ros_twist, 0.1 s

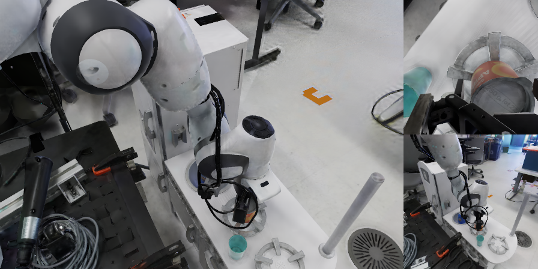R 601 7 54, 0 0 -100, 68 74 0, 86. Camera 300 -343 868, 29 60 -74, 90 -43 0

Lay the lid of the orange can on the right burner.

twist: {linear: {x: 0.009, y: -0.006, z: 0.044}, angular: {x: 0.00, y: 0.00, z: 0.00}}
gripper: {position: 0.085}
